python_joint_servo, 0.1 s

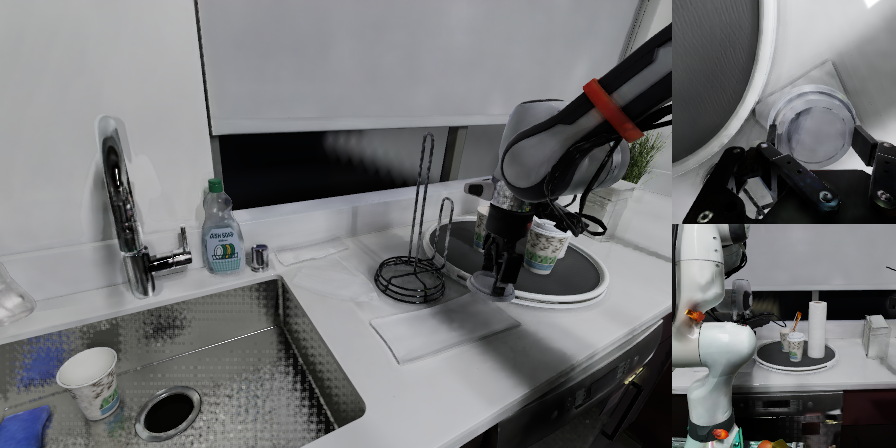R joints 8 12 -5 -130 2 143 -58, 532 32 76, -1 0 -100, -86 50 1, 76. Camera 131 538 441, 85 -34 -41, -36 -93 4
arm.servo_j([0.143, 0.207, -0.083, -2.274, 0.029, 2.490, -1.011])
arm.gripper.move(0.076)

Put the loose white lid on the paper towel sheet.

arm.servo_j([0.215, 0.198, -0.095, -2.398, 0.026, 2.611, -0.597])
arm.gripper.move(0.035)
